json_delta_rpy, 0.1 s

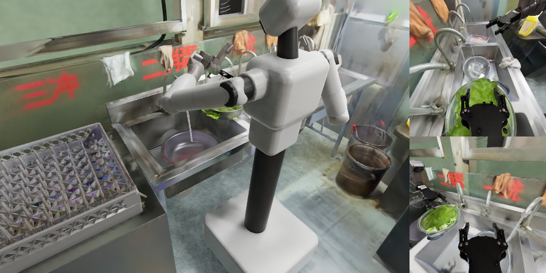R 367 -440 247, 89 37 -26, 39 -92 2, 70. L 441 -156 197, -2 -82 -56, -100 3 0, 69. Camera -527 719 768, 65 -46 -60, -57 -82 0

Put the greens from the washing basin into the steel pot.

{"left": {"position": {"x": -0.1, "y": -0.8, "z": -2.7}, "rotation": {"roll": 0.2, "pitch": 0.2, "yaw": 0.0}, "grip": 1.00}}
